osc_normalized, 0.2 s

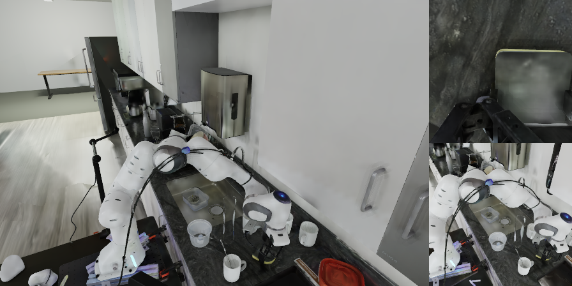R 540 -327 152, -5 9 -99, 88 48 0, 64. Camera -8 -901 1054, 41 81 -42, 89 -46 0

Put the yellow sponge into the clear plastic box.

[0.000, 0.002, 0.017, -0.002, -0.003, 0.000, 0.43]
